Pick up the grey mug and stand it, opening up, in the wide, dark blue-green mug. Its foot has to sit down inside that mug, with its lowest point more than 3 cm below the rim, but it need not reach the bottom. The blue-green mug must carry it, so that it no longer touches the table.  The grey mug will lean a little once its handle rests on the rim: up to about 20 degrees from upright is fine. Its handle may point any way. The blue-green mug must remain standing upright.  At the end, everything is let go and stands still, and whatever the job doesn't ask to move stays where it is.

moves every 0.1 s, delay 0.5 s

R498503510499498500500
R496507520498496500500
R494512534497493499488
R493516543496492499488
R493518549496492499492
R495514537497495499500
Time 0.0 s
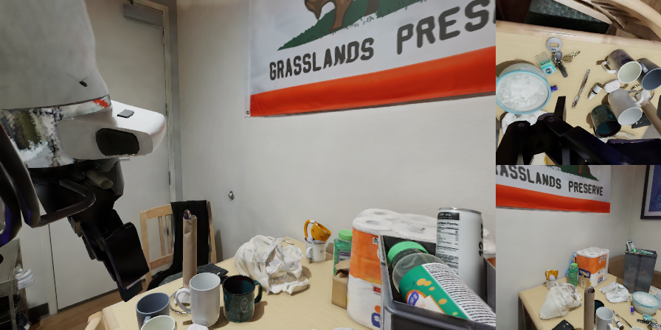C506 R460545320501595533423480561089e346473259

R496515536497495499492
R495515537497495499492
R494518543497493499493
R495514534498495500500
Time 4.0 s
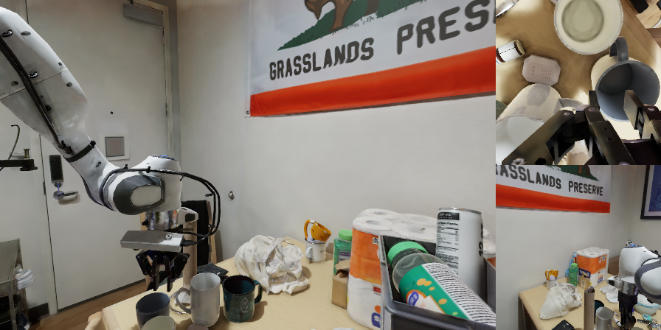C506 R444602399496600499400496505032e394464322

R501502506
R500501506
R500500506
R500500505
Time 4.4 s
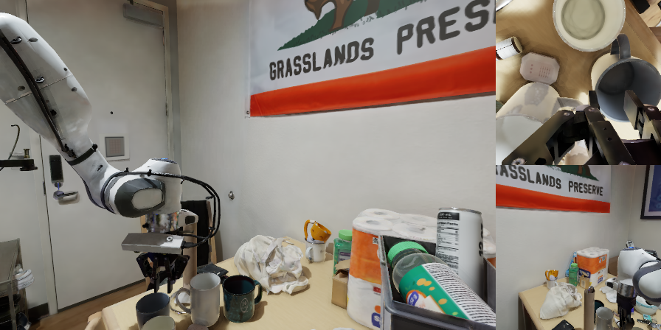C506 R444604400496600499400496504032e394465324

R500500503
hold
hold
hold
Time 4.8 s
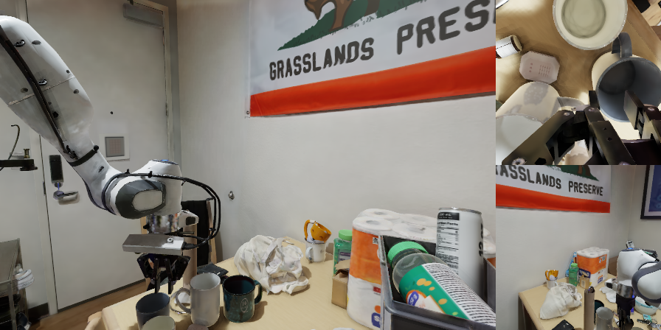C506 R444605401496600499400496504032e395465325

hold
R500505498500505500500
R501510496500509500500
R501517494500516500500
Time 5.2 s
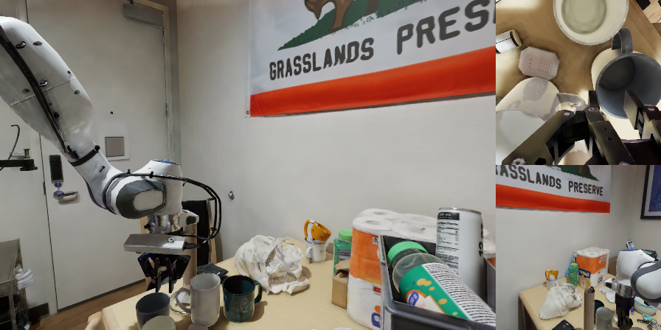C506 R444605402496600500400496503032e395466326

R502523492499521500500
R502527491499523500500
R501526491499522500500
R500520492499517499500
R500517493499512499500
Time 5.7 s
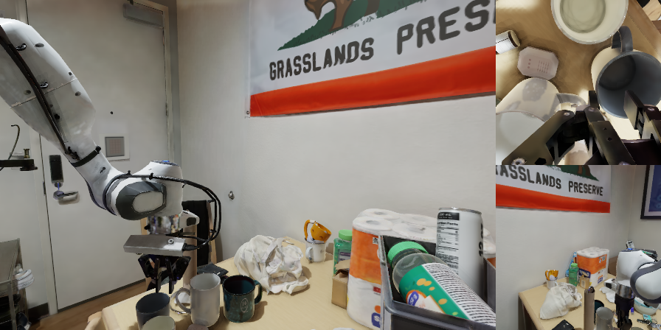C506 R444606402496600501400496506032e395466326

R499513494499508499500
R499511494499505499500
R499510495499504499500
R498510495499504500500
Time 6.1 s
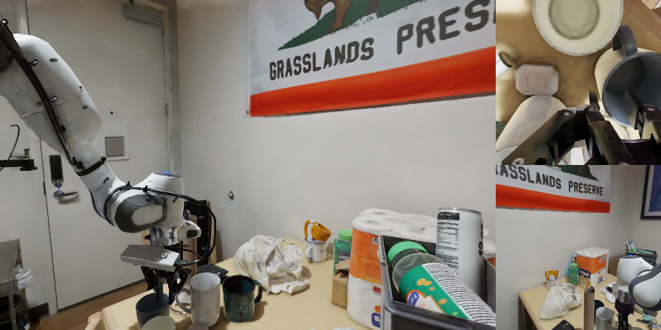C506 R445613401495600502403495524032e397468330

R498510496500504500500
R498508496500503500500
R498506497
R498505497
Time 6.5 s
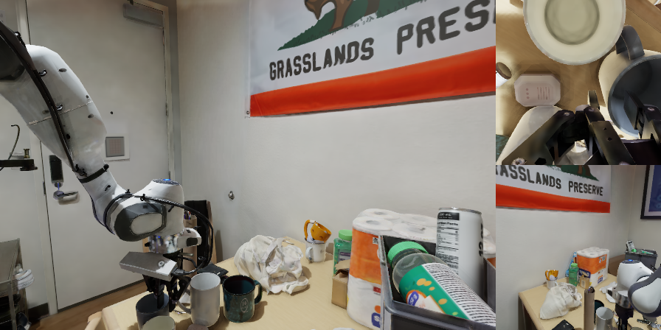C506 R445617401496600501404495529032e398470333

R498503497
R498501497
R498500497500502500468
R498500497500502500468
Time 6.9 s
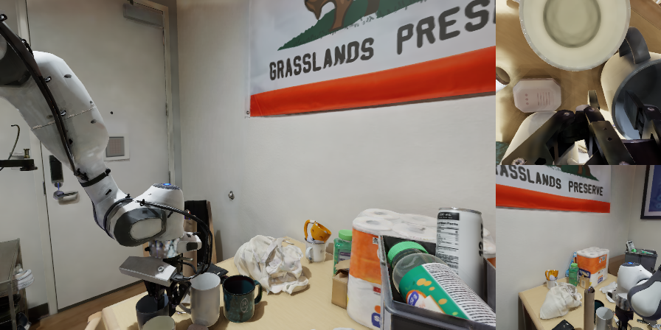C506 R445620400496600501405495531032e399471335

R498500497500502500472
R498500497500501500482
R498500497499501500491
R498499498499501500495
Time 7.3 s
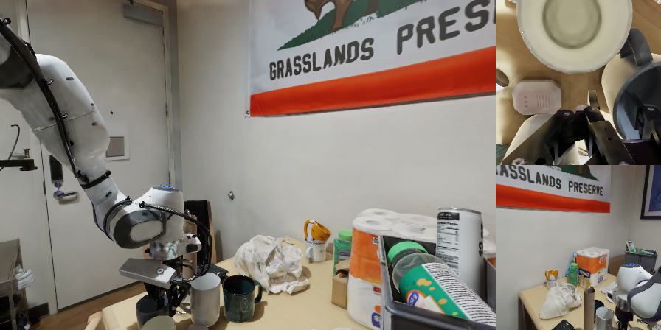C506 R445621400496600501405496531030e399472335

R498499498499501500495
R498499498499501500495
R498499498
R498499498
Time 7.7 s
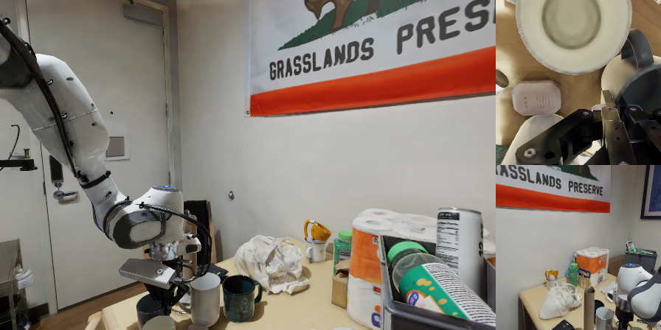C506 R445621400496600502405495531005e399472335

R499499498
R499499498
R499499498
R499499497
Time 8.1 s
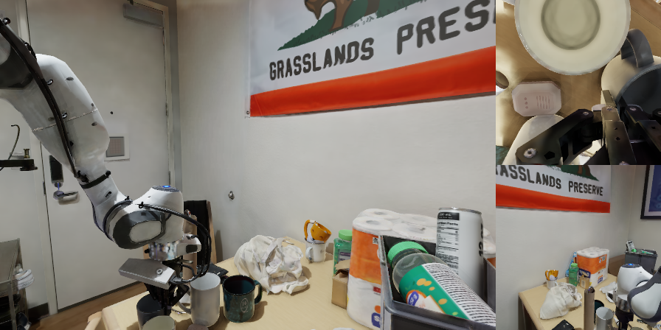C506 R445621400496600502406495532005e399472335

R499500497
R499500498
hold
hold
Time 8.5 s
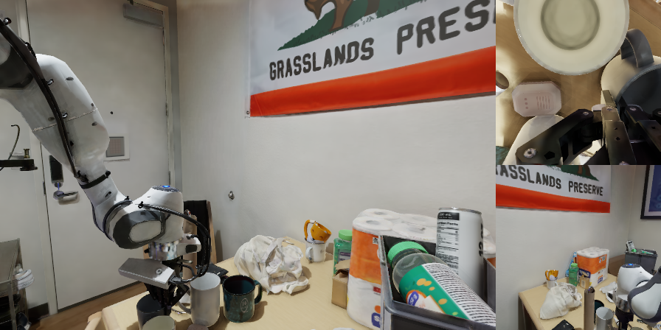C506 R445621400496600501406496533005e399472335

hold
R499491499
R499483499
R498465500
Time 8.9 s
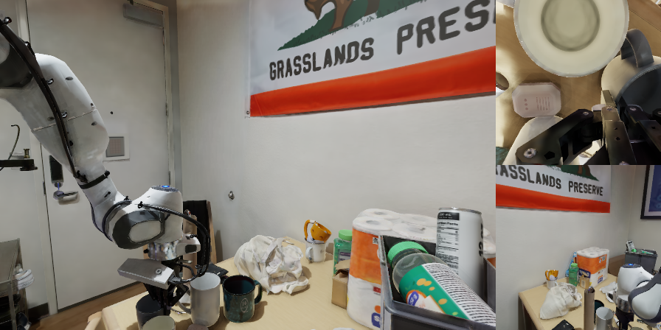C506 R445621399496600501405496532005e399471335

R499447502
R500431504
R500422504
R507420504
R514422505
R531433510500501499495
R547443515499501499495
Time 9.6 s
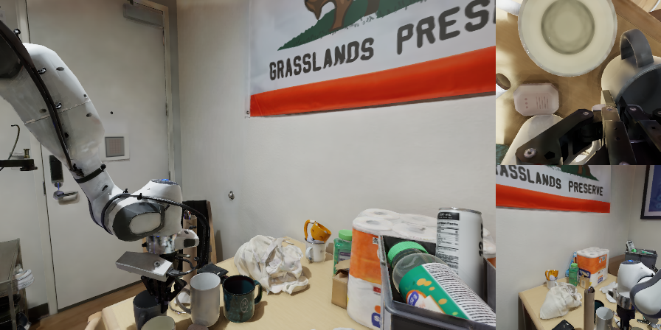C506 R444615399495600499405496532005e397469331

R555459519498501499495
R559472522497500499495
R556483523497499500495
R556491526496498500495
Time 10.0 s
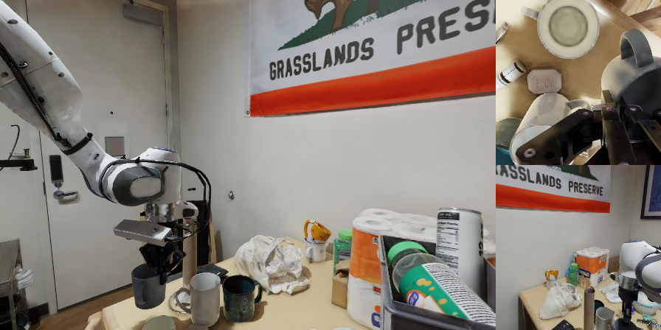C506 R444594399495600499405496532005e392463319

R558494527496497500495
R556496528497497500495
R557496529497496500495
R558497529497496500495
